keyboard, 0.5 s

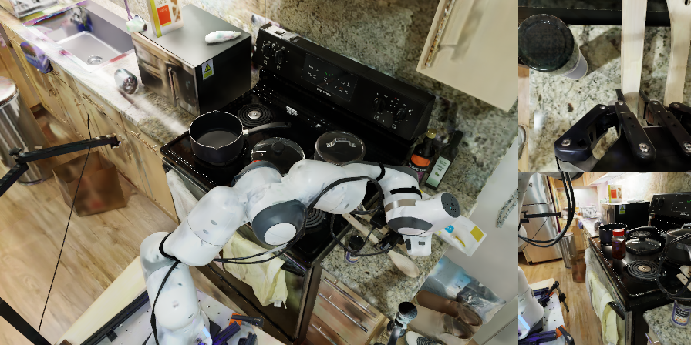R 395 1117 690, -27 93 24, 65 0 76, 21. Camera 1167, 0 74 67, 100 0 0

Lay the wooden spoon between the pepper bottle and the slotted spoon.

> f11 x21
